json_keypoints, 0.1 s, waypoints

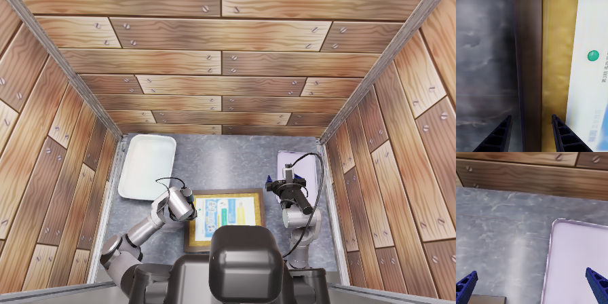R 439 -233 226, 81 9 -58, 14 -99 3, 103. L 269 200 55, 0 0 -100, 5 -100 0, 40. Camera 62 21 1270, 42 -1 -91, 1 -100 2
{"right": {"points": [342.3, -243.7, 295.7, 430.8, -171.4, 223.9, 447.6, -293.6, 227.7]}, "left": {"points": [268.9, 200.0, 175.1, 270.8, 170.3, 55.1, 267.7, 230.0, 55.2]}}

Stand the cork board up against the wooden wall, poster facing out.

{"left": {"points": [268.3, 201.6, 167.5, 270.2, 172.4, 47.4, 267.0, 231.8, 47.6]}}
